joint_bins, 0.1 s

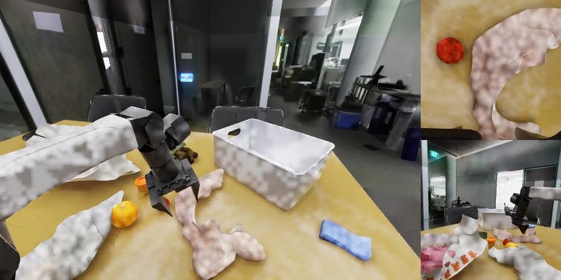R joints -14 113 118 -77 1 -58, 392 -138 94, 28 -10 -95, 66 -70 27, 72. Camera 109 -324 454, 83 32 -45, 36 -93 0

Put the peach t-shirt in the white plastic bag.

128 128 128 128 128 128 255
